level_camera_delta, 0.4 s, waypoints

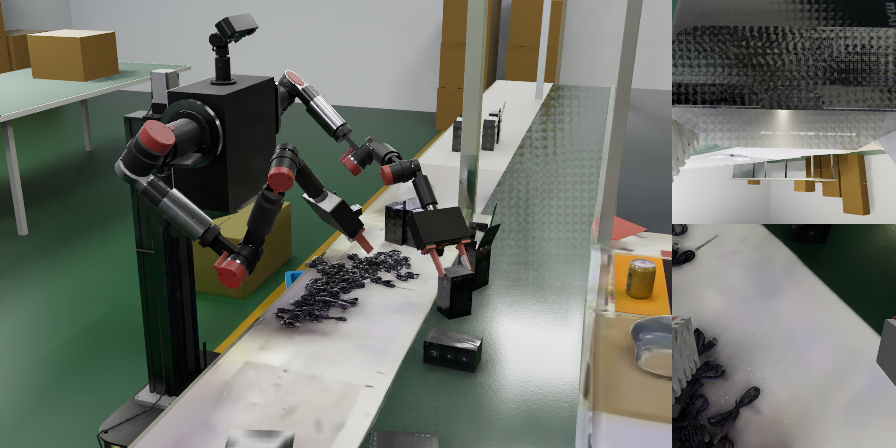R 54 638 1628, 54 79 29, 47 0 -88, 69. L 293 744 1717, 29 69 -66, 91 2 42, 69. Camera 856, 0 34 94, 100 0 0

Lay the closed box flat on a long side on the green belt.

R500500500500500500501 L501505501502500499501
